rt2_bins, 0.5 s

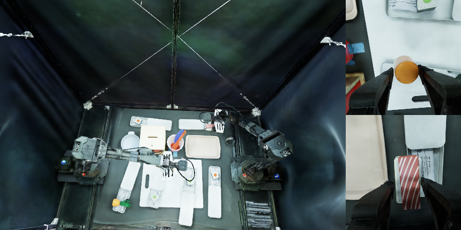R 270 -262 74, 0 26 -96, 100 -2 0, 37. L -13 -6 115, 0 -26 -97, -100 1 0, 36. Camera -212 -6 1234, 43 0 -90, 3 -100 2

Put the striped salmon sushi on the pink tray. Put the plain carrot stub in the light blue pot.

0 113 130 128 129 128 130 149 133 172 131 128 128 127 168
